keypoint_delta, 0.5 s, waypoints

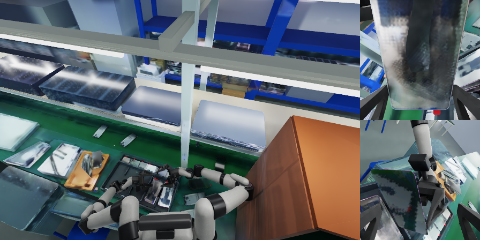R -125 991 394, -93 29 -21, -35 -62 70, 88. L -186 1090 426, 99 8 7, -2 75 -66, 75. Camera 1264, 0 74 67, 100 0 0

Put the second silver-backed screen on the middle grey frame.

R498512491491483492500477503 L503512480516430532474464526
